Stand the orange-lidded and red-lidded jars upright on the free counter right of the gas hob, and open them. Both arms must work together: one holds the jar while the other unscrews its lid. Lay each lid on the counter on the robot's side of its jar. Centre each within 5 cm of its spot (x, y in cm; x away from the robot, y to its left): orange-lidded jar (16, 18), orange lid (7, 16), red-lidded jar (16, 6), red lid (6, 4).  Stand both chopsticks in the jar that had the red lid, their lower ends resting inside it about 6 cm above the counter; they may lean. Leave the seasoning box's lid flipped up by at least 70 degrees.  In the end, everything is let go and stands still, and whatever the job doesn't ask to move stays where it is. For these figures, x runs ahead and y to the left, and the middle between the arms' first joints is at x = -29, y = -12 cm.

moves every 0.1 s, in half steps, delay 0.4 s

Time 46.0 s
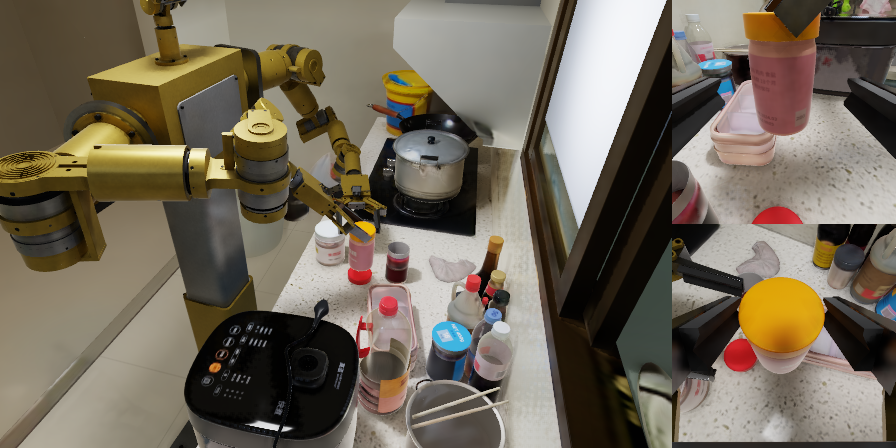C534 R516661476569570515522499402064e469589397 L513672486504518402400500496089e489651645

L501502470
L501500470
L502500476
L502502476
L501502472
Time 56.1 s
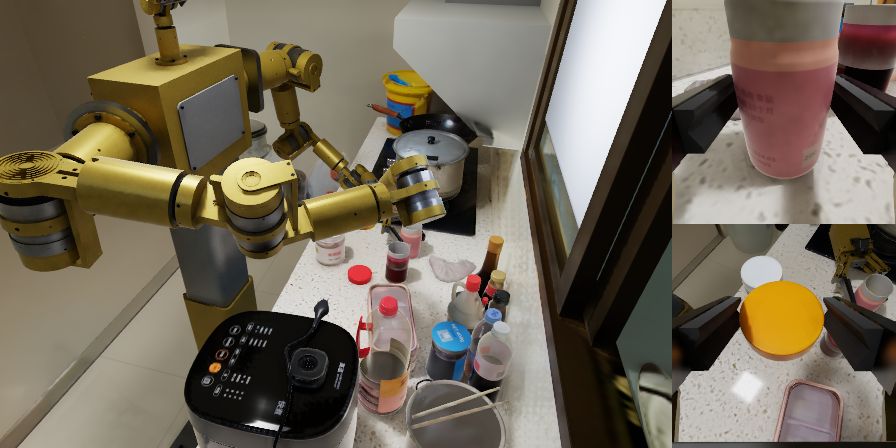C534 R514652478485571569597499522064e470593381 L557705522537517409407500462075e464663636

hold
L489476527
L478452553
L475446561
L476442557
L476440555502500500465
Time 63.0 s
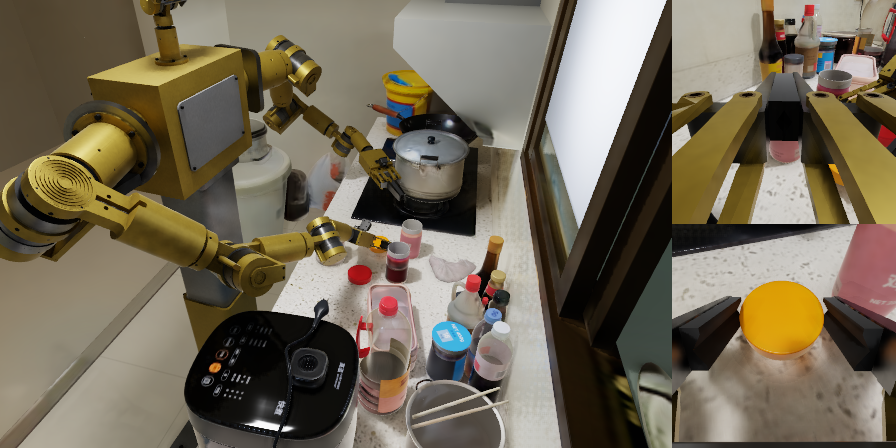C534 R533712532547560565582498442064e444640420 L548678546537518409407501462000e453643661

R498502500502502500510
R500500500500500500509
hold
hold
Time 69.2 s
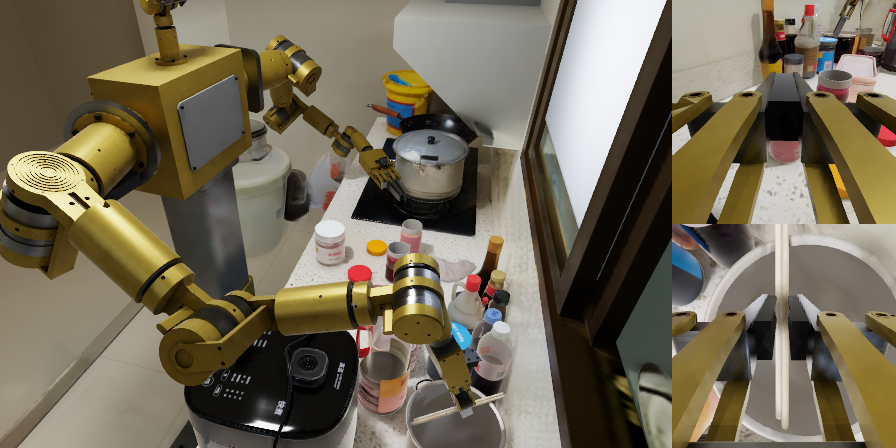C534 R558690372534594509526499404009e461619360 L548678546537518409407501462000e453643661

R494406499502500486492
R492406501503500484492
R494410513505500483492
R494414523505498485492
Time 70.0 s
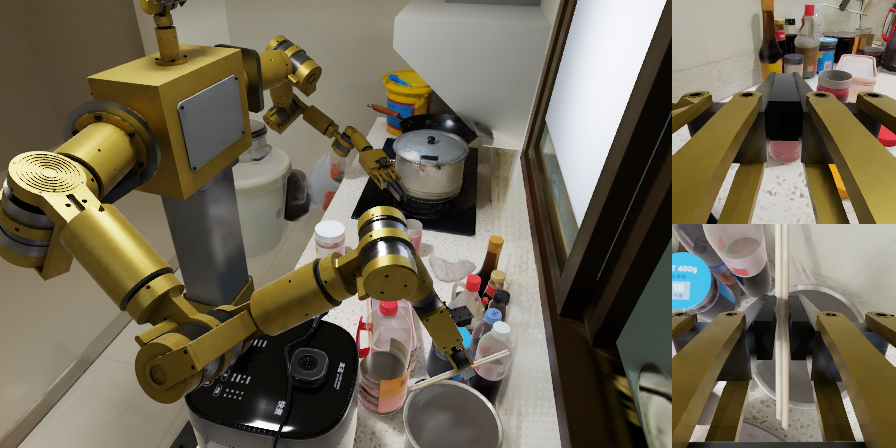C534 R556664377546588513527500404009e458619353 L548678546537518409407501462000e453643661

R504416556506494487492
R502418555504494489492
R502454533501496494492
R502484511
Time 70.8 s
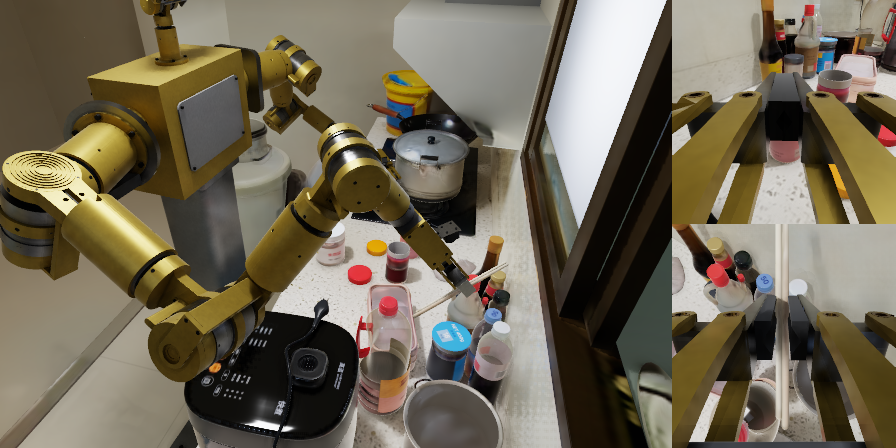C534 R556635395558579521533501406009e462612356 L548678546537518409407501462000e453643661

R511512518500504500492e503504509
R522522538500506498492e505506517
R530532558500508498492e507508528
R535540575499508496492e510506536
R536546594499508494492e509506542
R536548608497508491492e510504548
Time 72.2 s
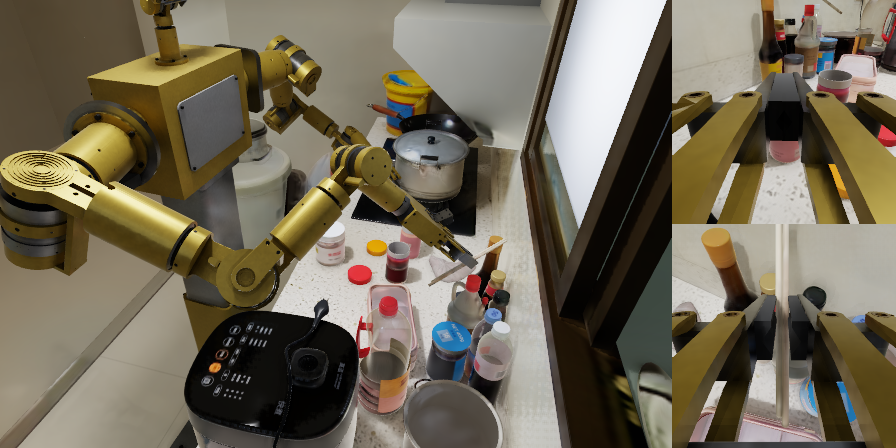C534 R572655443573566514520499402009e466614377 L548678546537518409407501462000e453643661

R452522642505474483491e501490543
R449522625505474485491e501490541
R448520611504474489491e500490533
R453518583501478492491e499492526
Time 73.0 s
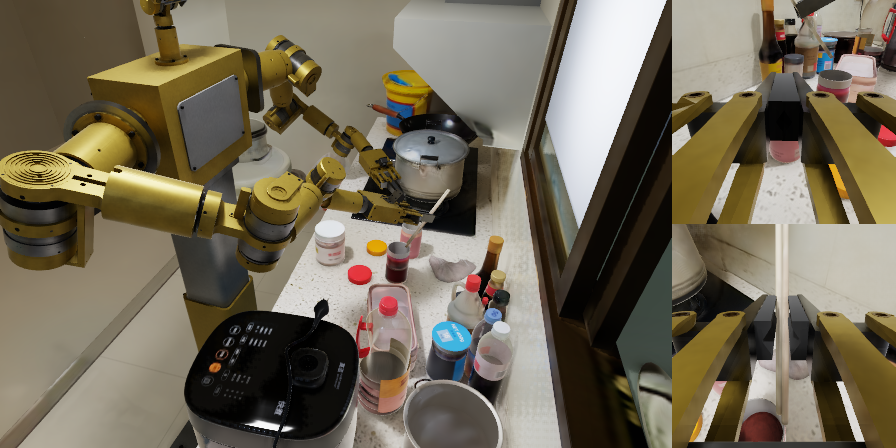C534 R559665501579542544549500413009e467611395 L548678546537518409407501462000e453643661

hold
hold
hold
R500512498
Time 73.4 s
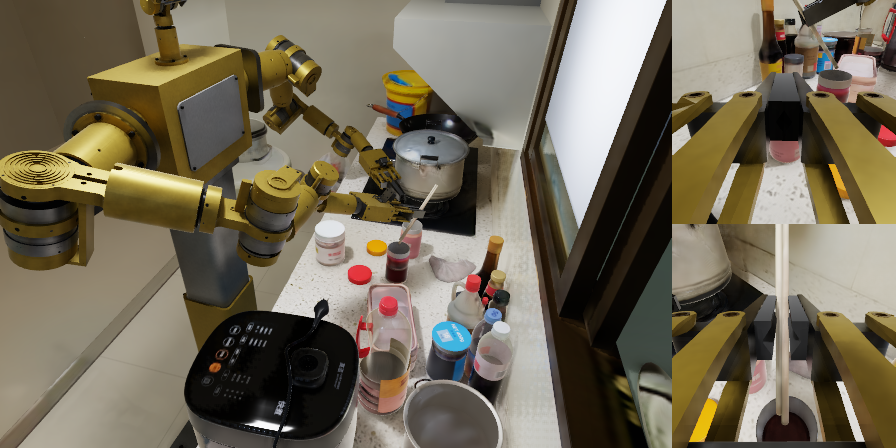C534 R555667507577540549554500416009e467610397 L548678546537518409407501462000e453643661

R503524496
R503530496
R501528496
R497528495
R492528497
R493530495e489534496
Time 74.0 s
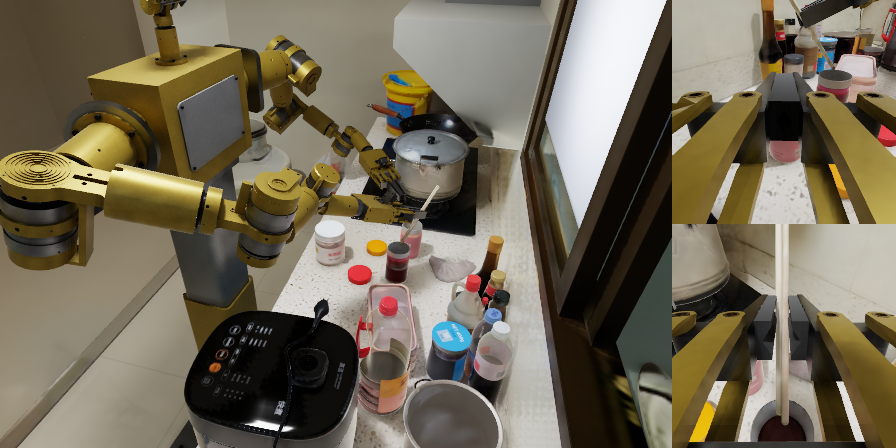C534 R557668507578539549554499416009e466612397 L548678546537518409407501462000e453643661

R493528495e487534496
R491530492
R491528494
R492530497
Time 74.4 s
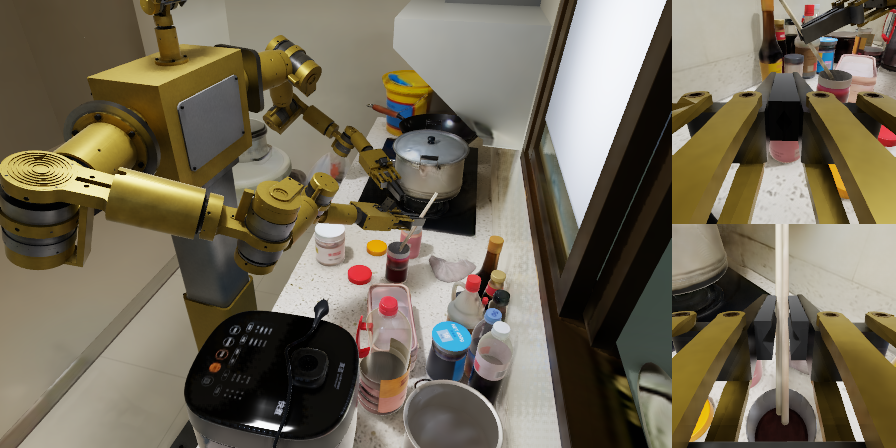C534 R556673507578539550554499416009e465616397 L548678546537518409407501462000e453643661

R492528497
R494520497
R498512500
R500506500500500502518
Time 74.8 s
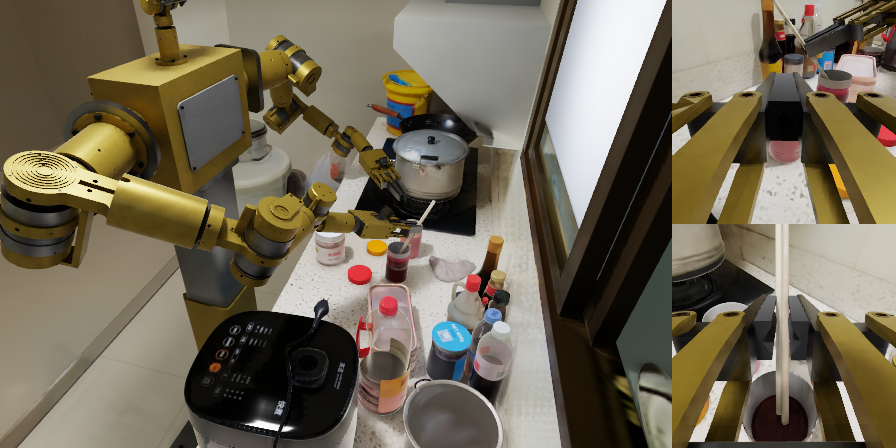C534 R555679505578539550554499416009e463621396 L548678546537518409407501462000e453643661

R500502500500500500518e494512499
R500500498500500500514e492514499
R498506498
hold
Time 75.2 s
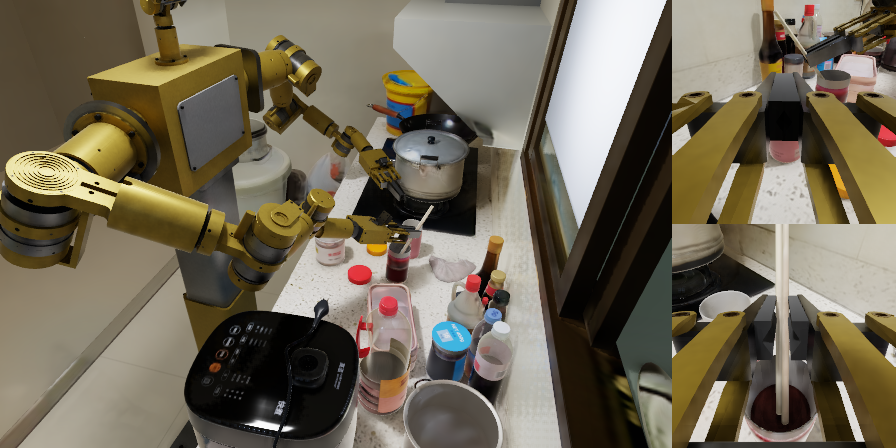C534 R554683505578539549554500416010e462623396 L548678546537518409407501462000e453643661

hold
hold
R473470483
R445442464
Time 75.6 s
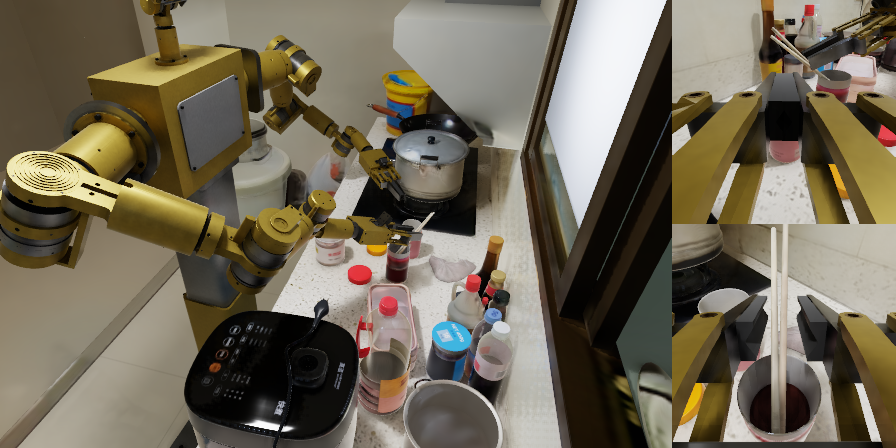C534 R554683505578539549554499416024e461625395 L548678546537518409407501462000e453643661

R441432457500500498475
R443430457500500498475
R468460476500500500487
R495488493
hold
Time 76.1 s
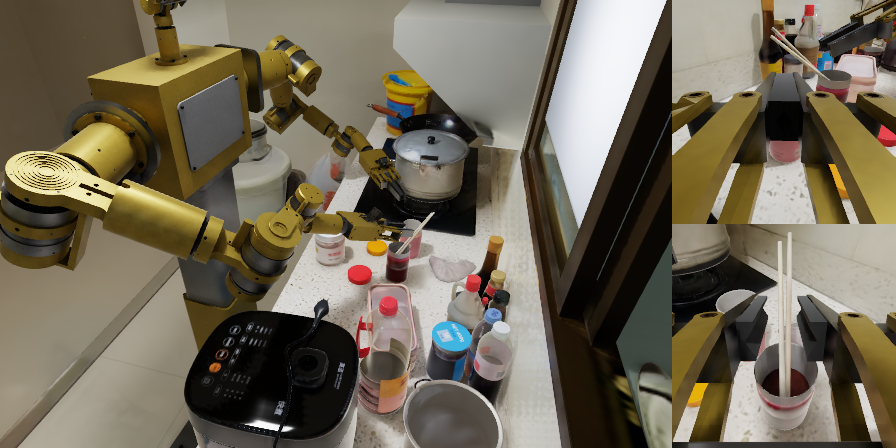C534 R545676501577540549554500416019e463623389 L548678546537518409407501462000e453643661

hold
hold
R497506493500502502500e500502500
R490526478499510508500e498504502
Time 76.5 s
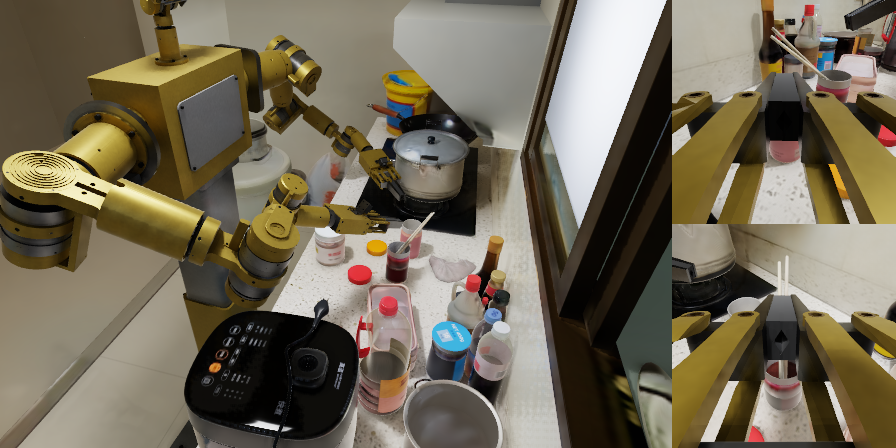C534 R540669497578539549554500416000e464620383 L548678546537518409407501462000e453643661

R475550457499518516500e497508506
R458566440498524522500e495512505
R447576421495530526500e494514509
R433578411495534526500e494516511
R424574403494534523500e492516511
R420566400492534521500e492516511
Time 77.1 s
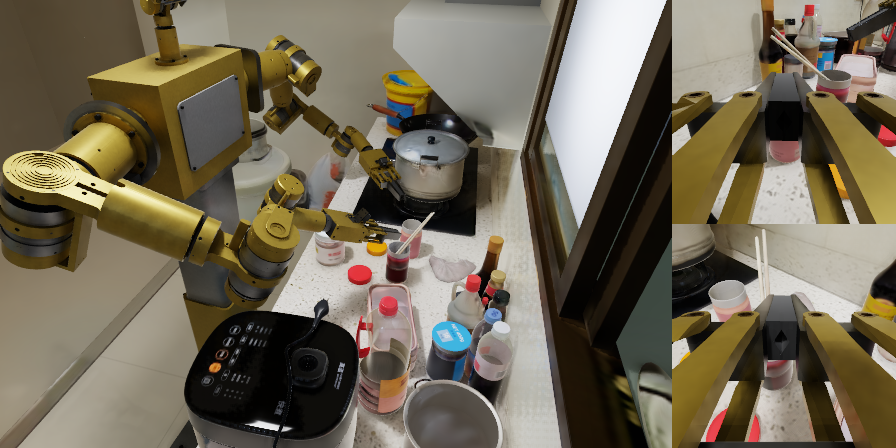C534 R537676488579546540544503410000e464621383 L548678546537518409407501462000e453643661

R424552403491532519500e492516511
R432536417489524514500e494512509
R446524436492518509500e495510505
R468512464495510505500e497506506
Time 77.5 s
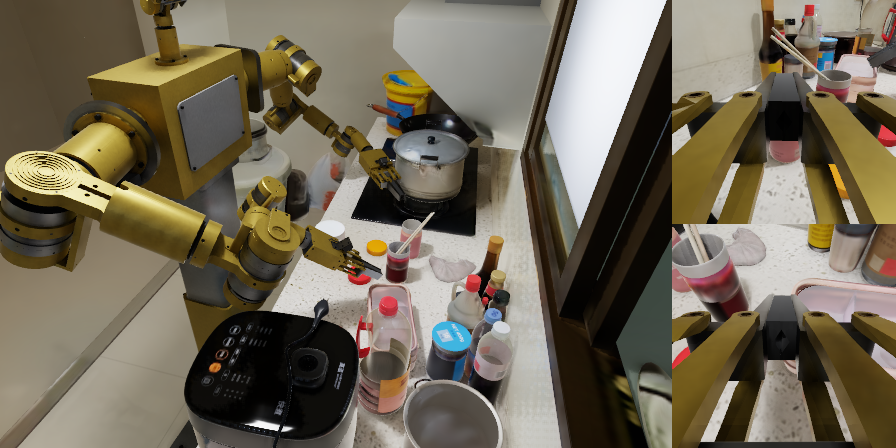C534 R523693466577562516516505402000e462624385 L548678546537518409407501462000e453643661

R488504490e499502504
hold
hold
hold
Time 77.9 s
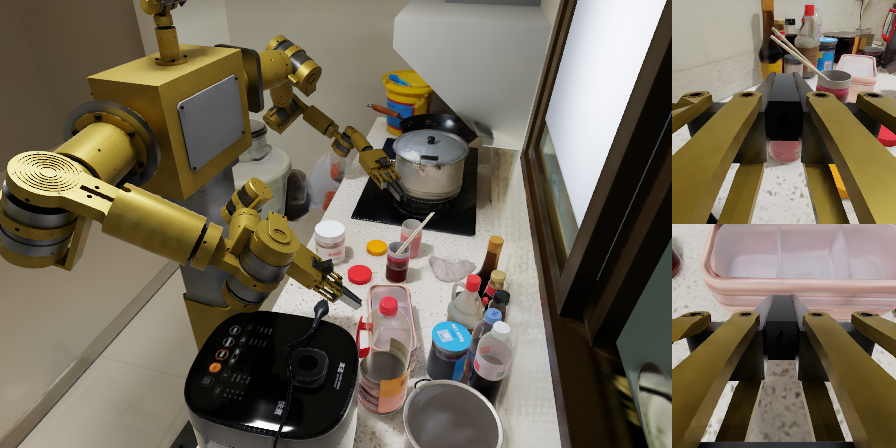C534 R511700449572570499498500400000e461626386 L548678546537518409407501462000e453643661

hold
L506492489496500497500e505506495
L523468459491496492500e515520482
L540436422484494487500e530538467
L544410388476494486500e548552450
L541398363474496485500e563560434
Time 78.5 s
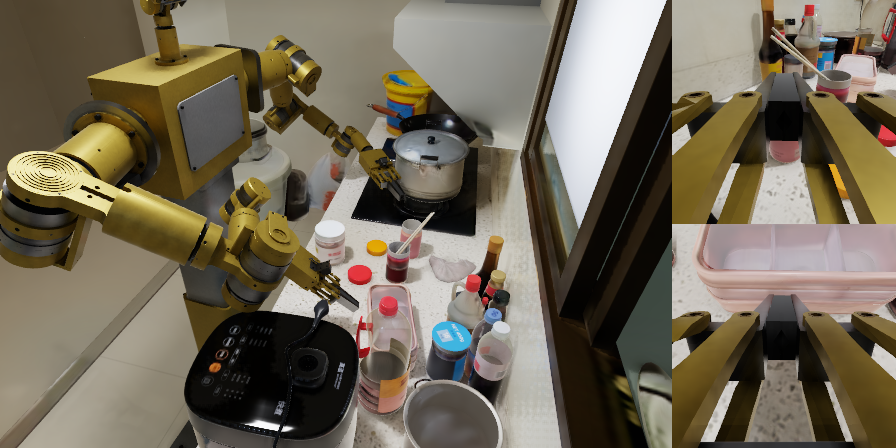C534 R510700449571570498498499400000e461626387 L548677545537517409407501462000e454644660

L524396344478500488500e575560420
L502402330483506491500e583552411
L469412320489512494500e587542408
L438426322497520493500e586530408
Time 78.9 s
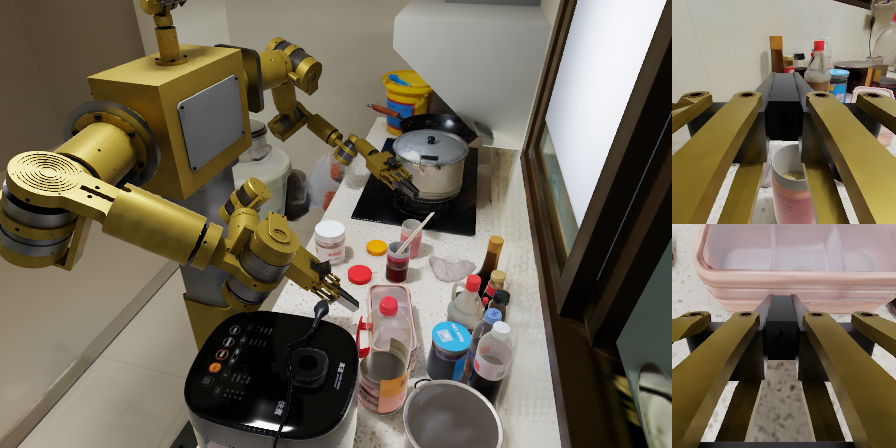C534 R510700449571570498498499400000e461626387 L557664527543503410410505457000e461651652

L409442336501526494500e580518415
L406458365506524489500e566510424
L414470401506522491500e551502442
L441480443503516494500e529502464
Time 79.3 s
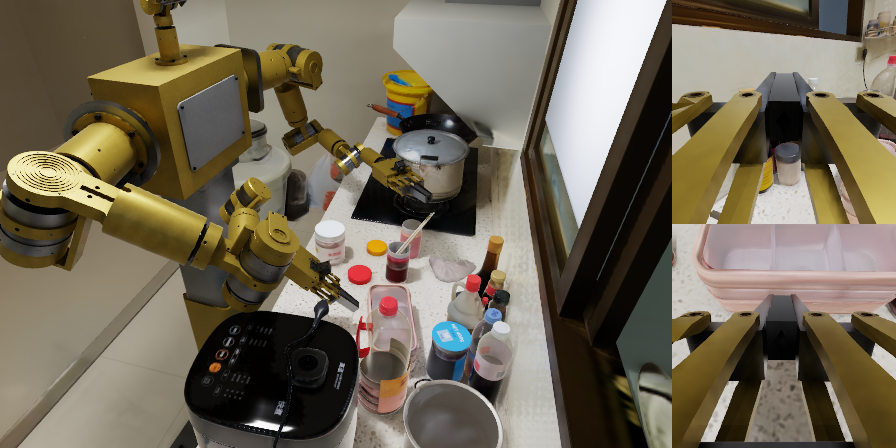C534 R510700449571570498498499400000e461626387 L555648492538493408408506461000e477661635

L477488480e509502485
L496494497
L500498500
hold
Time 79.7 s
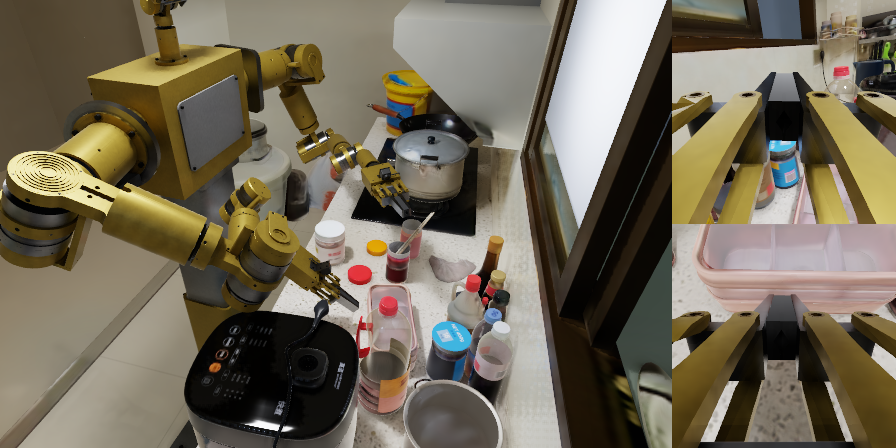C534 R510700449571570498498499400000e461626387 L538641467523495403404513477000e490663621

hold
L503510492502500502500e499502492
L514536476509498504500e508504477
L528568456517498507500e522502457
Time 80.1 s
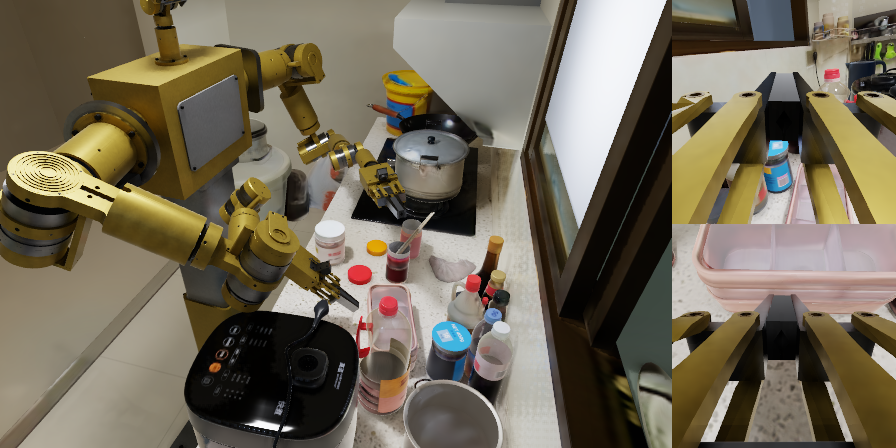C534 R510700449571570498498499400000e461626387 L536640465521495402403513479000e491663619

L536596437525500508500e536498437
L540616424531500510500e545492419
L537626417537502511500e554484402
L533632418543504510500e560472391
L527622426545508508500e564456381
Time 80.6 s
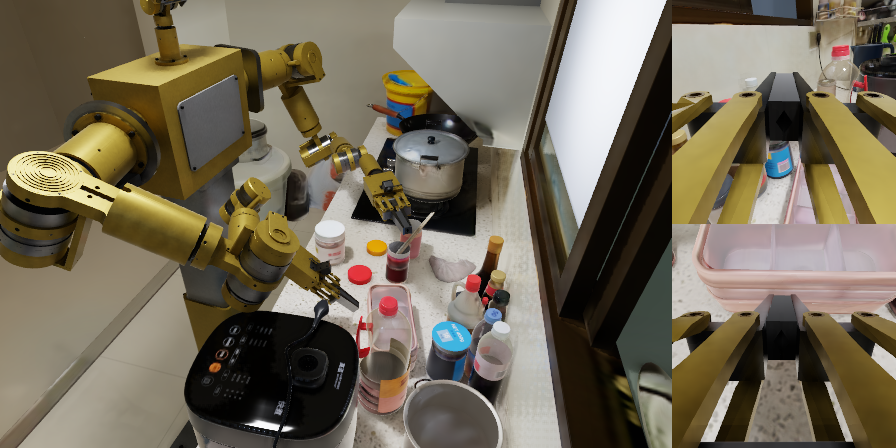C534 R510700449571570498498499400000e461626387 L540652458522506403403511479000e494663612

L523610441548510506500e562442379
L520586459550510507500e558428378
L514562476550510507500e552414379
L514532492546510504500e542404388
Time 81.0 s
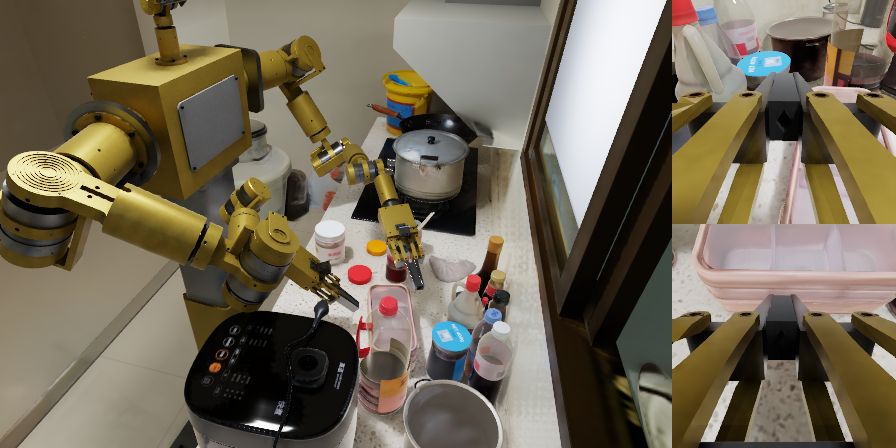C534 R510700449571570498498499400000e461626387 L547684443518538409402508484000e505659592

L512504510544510504500e532398398
L510480522540508503500e522398410
L510462524532506502500e513402425
L508454526526506503500e507412438
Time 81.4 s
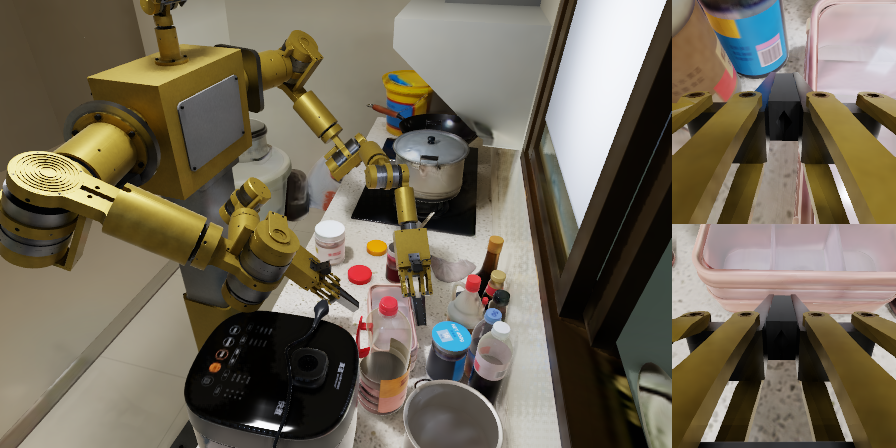C534 R510700449571570498498499400000e461626387 L550705438508571430400505495000e517644568

L506452525522504504500e501424451
L503458517514502502500e498442465
L501472508508502499500e499468482
L502488502e499488492
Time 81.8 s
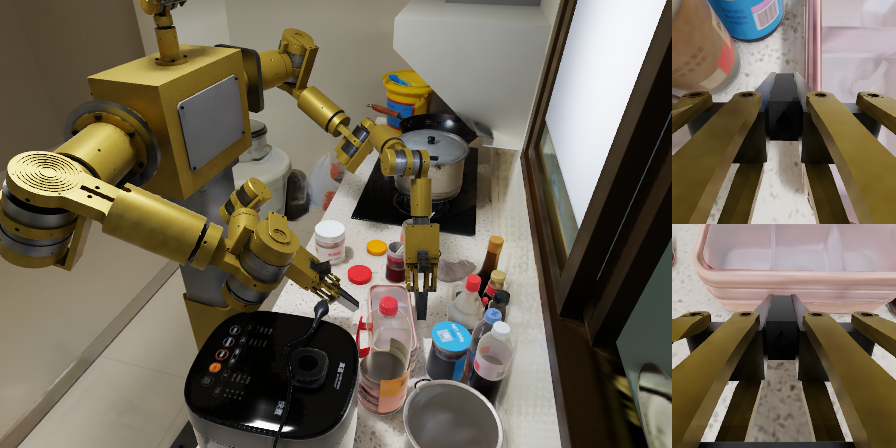C534 R510700449571570498498499400000e461626387 L551704444501589453400502502000e521624551

L500496498
hold
hold
hold
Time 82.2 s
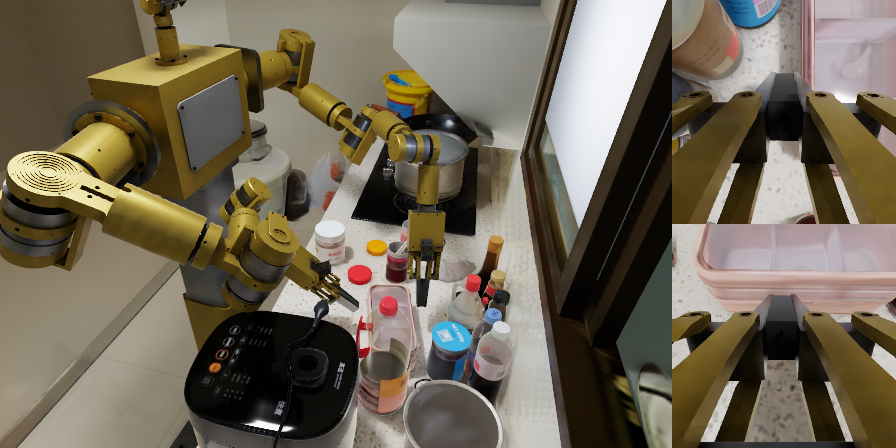C534 R510700449571570498498499400000e461626387 L551697448498593463400500504000e521614544

L496516501e499512506
L486544501e494530509
L481552503e492534509
L487530504e497520506
L498508502
hold
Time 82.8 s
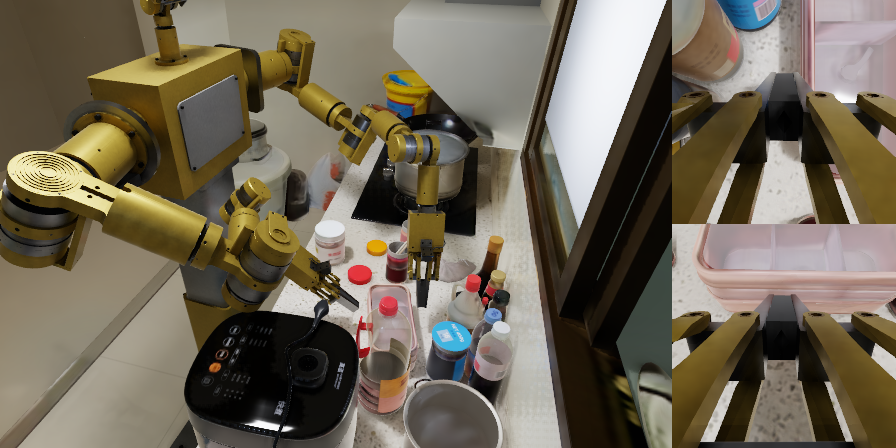C534 R510700449571570498498499400000e461626387 L550699447499593462400500504000e521614544

hold
hold
hold
R513508504e496508499
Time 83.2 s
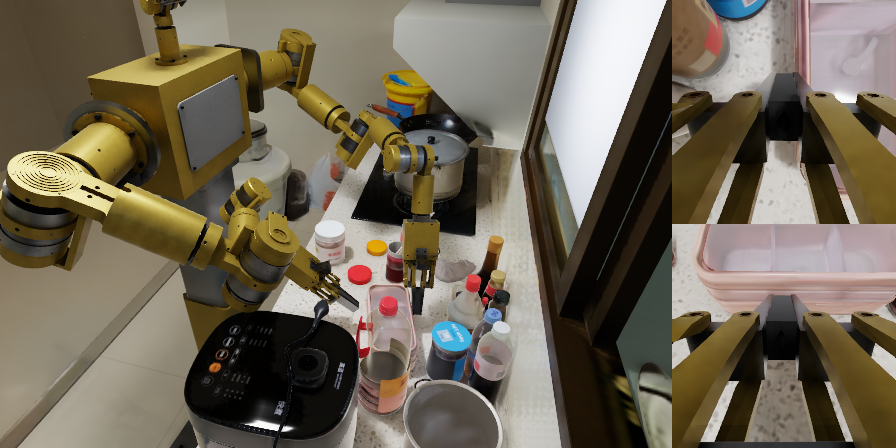C534 R510700449571570498498499400000e461626387 L548704448499593463400500504000e519618544

R539522509e489520496
R544526504e489520494
R519516497e494510497
R503504496
hold
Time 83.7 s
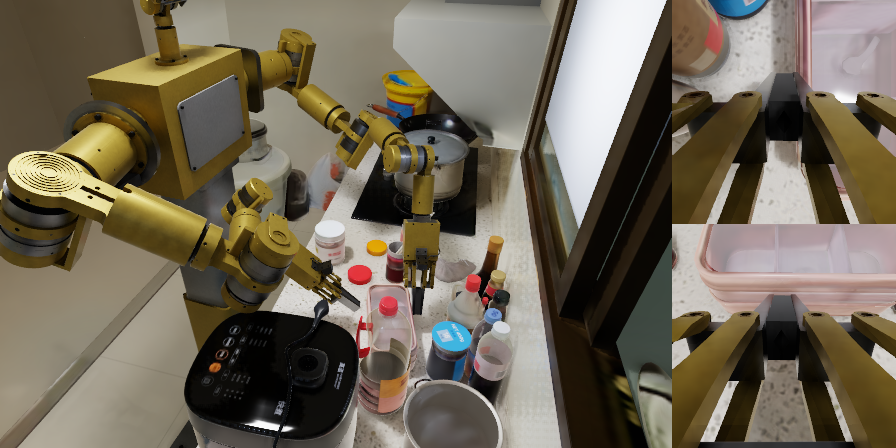C534 R512701450571570499499499400000e461627387 L548704448499593463400500504000e519618544

hold
hold
R502500500e500502500
R506502499e500500500
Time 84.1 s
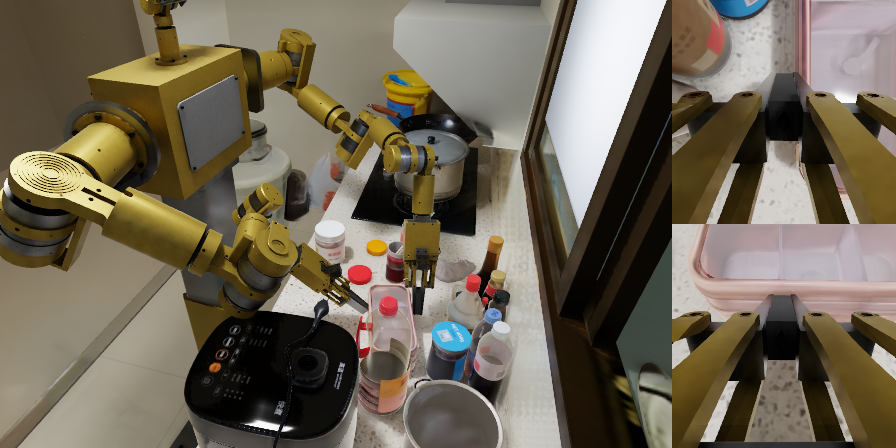C534 R516704451571570499498500400000e459629386 L549704448499593463400500504000e519618544

R506502499e500498498
R504500499e500500500
hold
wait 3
R502488498501502492500
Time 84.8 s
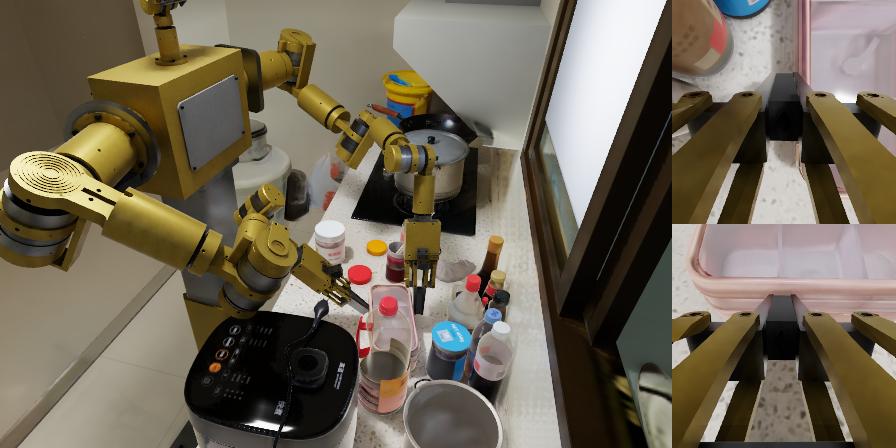C534 R516704451571571499498500400000e459630386 L549704448499593463400501504000e520617544

R504476499500502486500
R504472501499498486500 L502500500
R502482502499498492500
R504484501499500492500
R510476502500500486500 L502500498
R509474504500500486500
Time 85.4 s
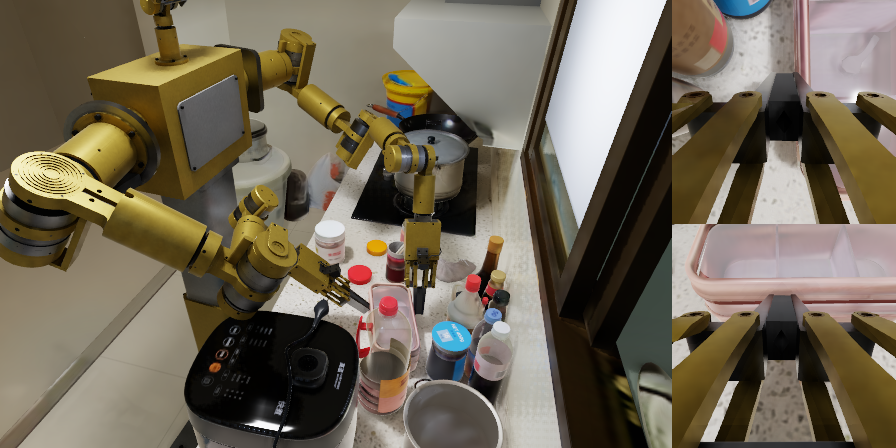C534 R516702450575566498497500400000e459631387 L550704448499593463400501504000e520617544

R510474502499500486500 L502500500e507494505
R506484501500500490500 Le509494506
R508484501499498492500 L504500501
R512478500500500488500 L504500501
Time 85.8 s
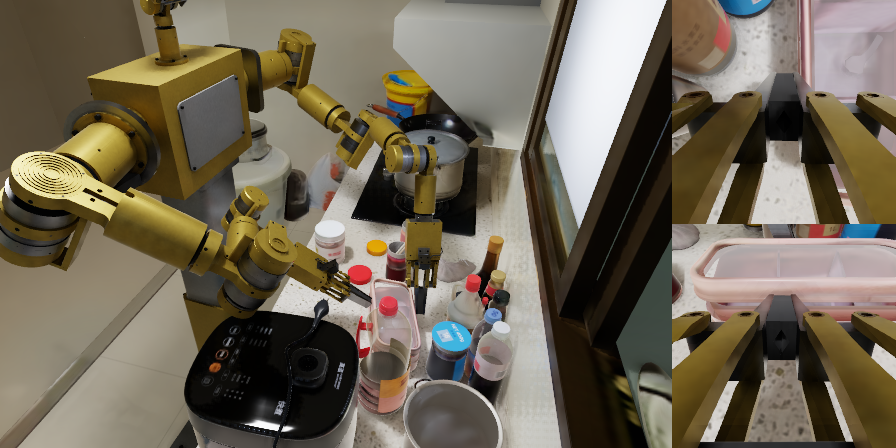C534 R518697450580559498498500400000e459631388 L550704448499593463400501504000e520617544

R514476499500500486500e491514503 L504500499
R512476500499500486500e492514501
R509484497500500490500 L500498498
R512484500500500490500 L502498498
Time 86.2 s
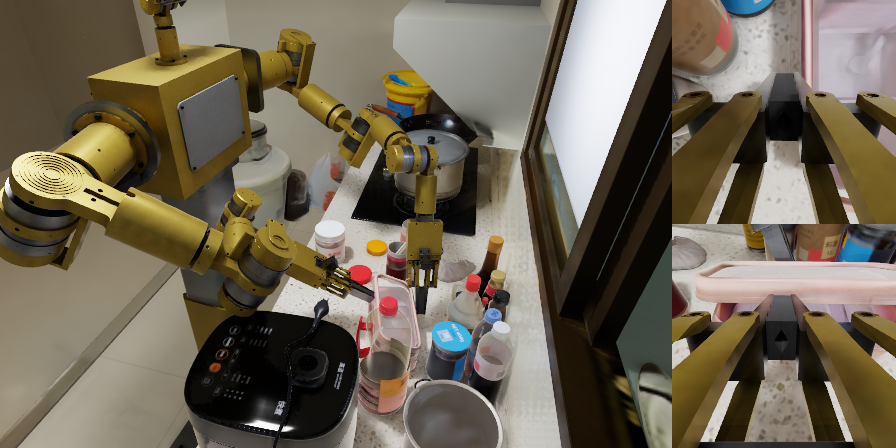C534 R520693451585552498498500400000e458631389 L551704448500593463400501504000e520616544

R519480497498500487500
R518482499500500488500 L502500498e505496505
R521482498500500488500
R514488499497500491500 L504498501
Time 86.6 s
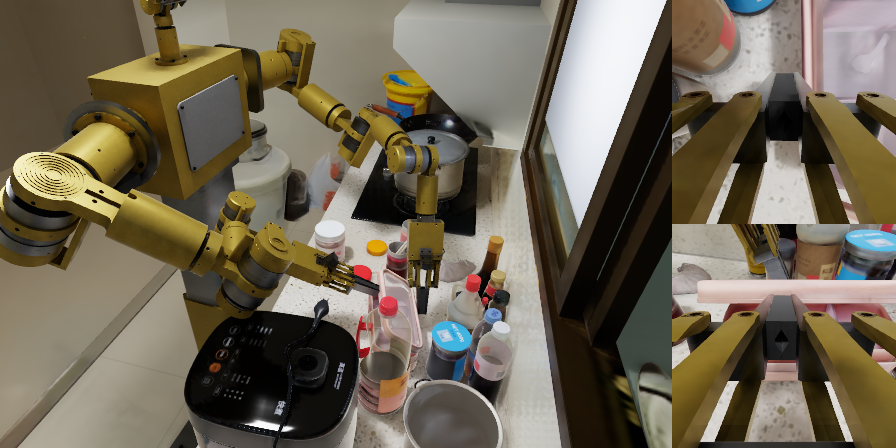C534 R523688451590543498498500400000e457633390 L552704449500593463400501504000e520615543

R513492498499500496500e492512497 L512500500
R514492499501500496500e493512493 L525500498
R513494496501502494500 L527498497
R508494499 L513496494e482480476
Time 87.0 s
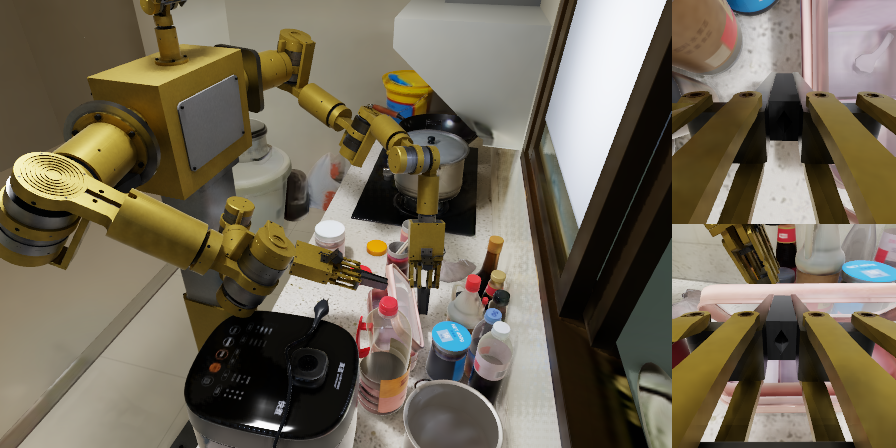C534 R528682451594534498498501400000e457633390 L552705449500593463400501504000e519614542

R508496499 L505486497498498502500e519500518
R516492499 L506478499493500503500e545506545
R519488497 L515476505494500501500e550502552
R519488497498500498500 L533484522499500496500
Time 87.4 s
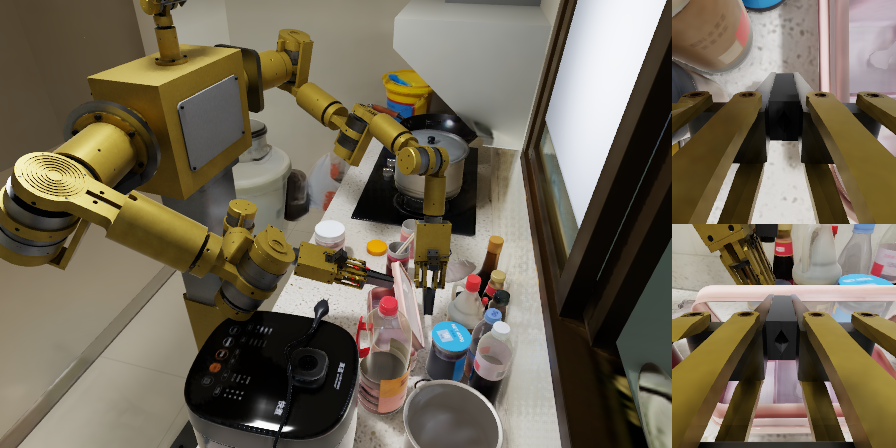C534 R531680449595530497497500400000e457634389 L556705449499593463400501505000e516610538

R520488500e497504493 L525476510496498499500
R516490499e497506493 L517480507
R515496495 L511478508494498499500
R519494497 L505472505492500499500e534512549
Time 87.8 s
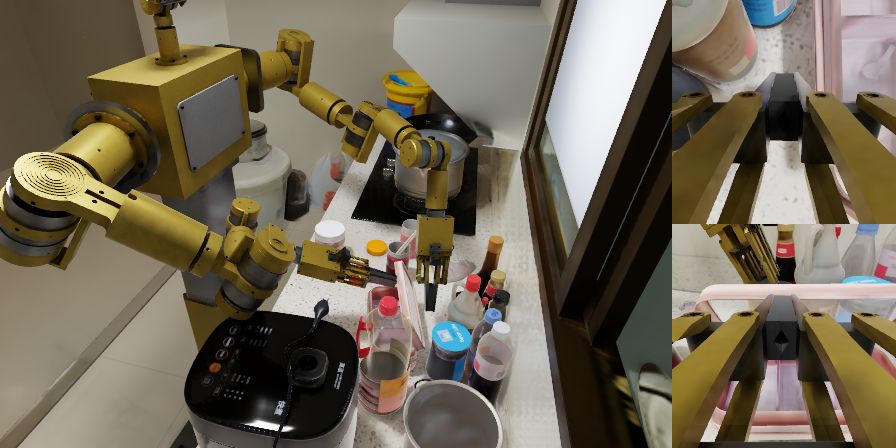C534 R533680450595531497497500400000e457633389 L557700448498591460400500505000e521610542

R521492498 L510478514494502499500e527508541
R521492498 L506474509494500501500
R521492498 L505474509494500501500
R514494499 L507482507
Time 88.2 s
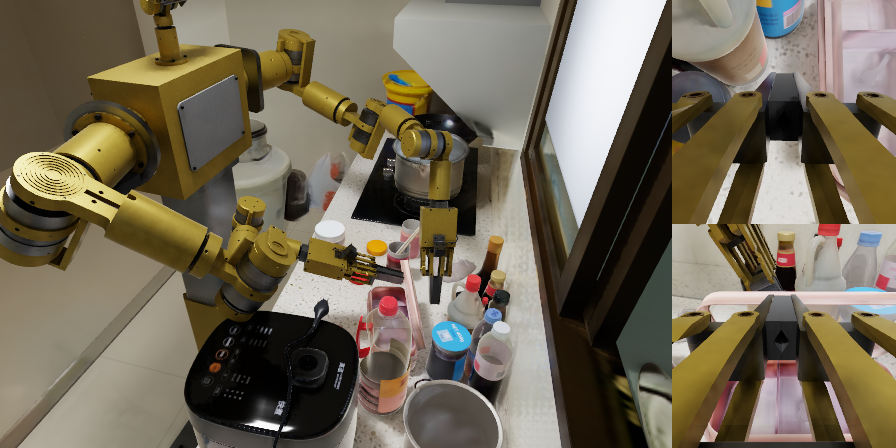C534 R537678450595530498498500400000e457633388 L559695448498590456400500504000e526610548

R514496499 L505482507496496499500
R516498499 L503476507494494501500
R518498499 L504474511492494501500
R518498499 L506474511492492499500
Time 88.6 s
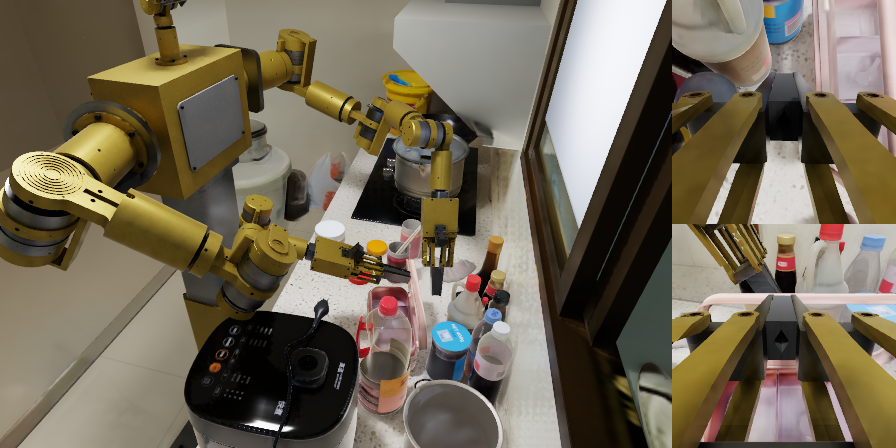C534 R541676450595530497497500400000e458631387 L559690450498588453400500505000e531611556

R519496497 L506476513494494499500
R511498498 L505486509
R482476499 L500462510492488499518
R459456501 L495432515486478500518
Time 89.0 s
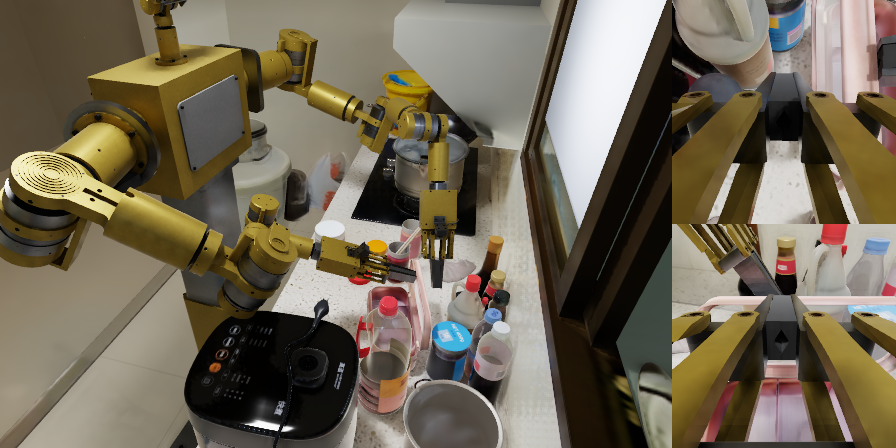C534 R544676450595530498497500400000e459630387 L559684451500586448400500500000e534613562

R450444507502498498540e504494501 L496426524484480497540
R444440506502498498540e503492505 L494428523485478495540
R469466505500500500540 L497460516491488496540
R495490505500500498540 L499492506498500500540
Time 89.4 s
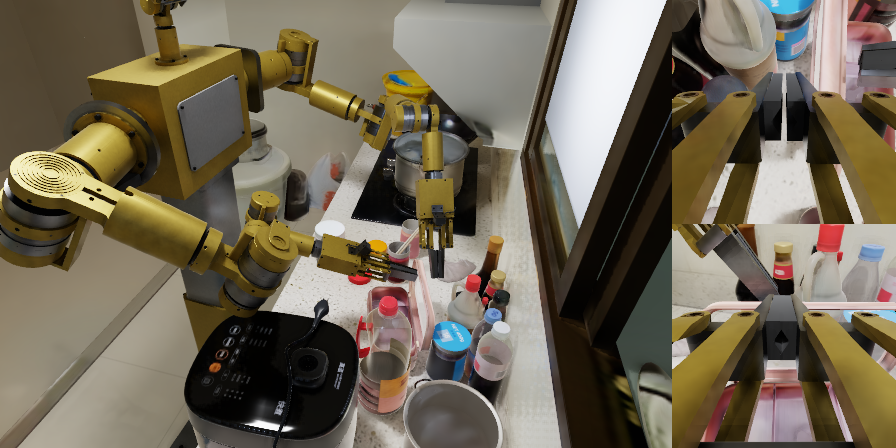C534 R543673449595530497497499400000e460629387 L559676453505582444400500491009e536614570

R500500502500500498540 L502502502500500500533
R498502502500500500536 L504500501500500500518
R500500502500500500520 L504500501500500500506
R500500500500498500508
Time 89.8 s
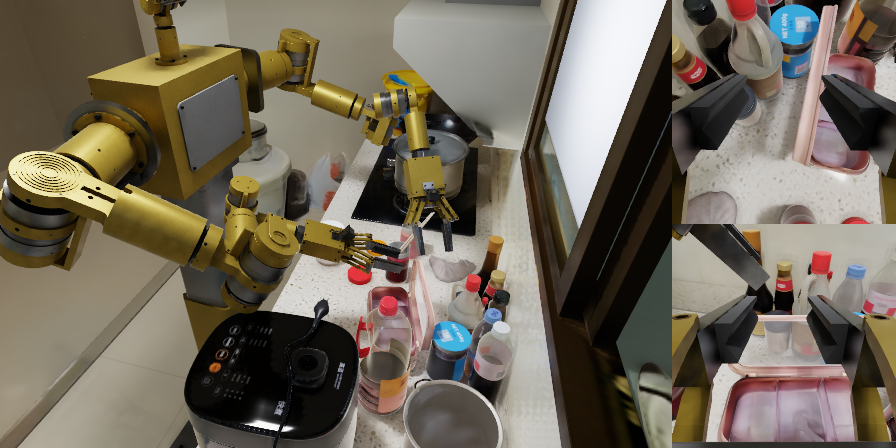C534 R535664450596529497497500400047e460628387 L557665456513577438402500480065e538616579

hold
hold
hold
hold
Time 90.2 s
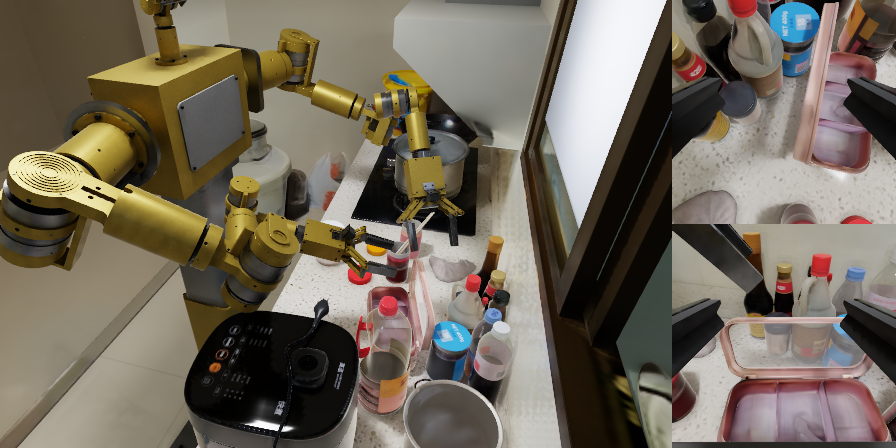C534 R535663450596529497497500400089e460627388 L557665457513577438402500480089e538616579

hold
hold
hold
hold
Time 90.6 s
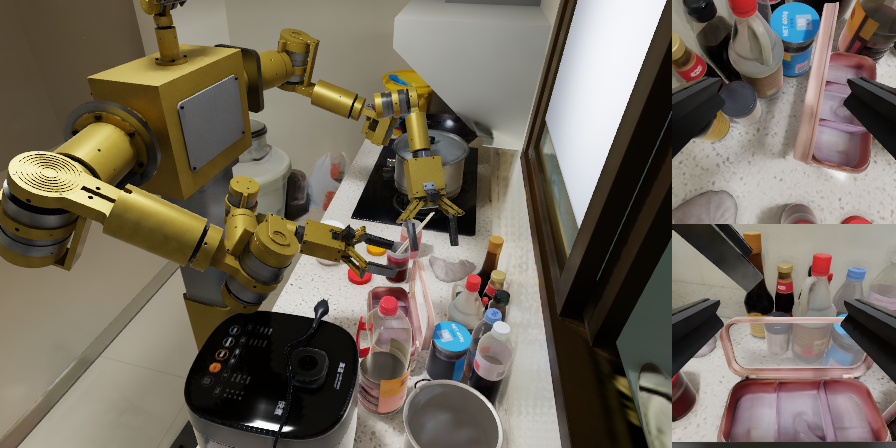C534 R535664450596529497498500400089e460628387 L557665457513577438402500480089e538616579

hold
hold
hold
hold
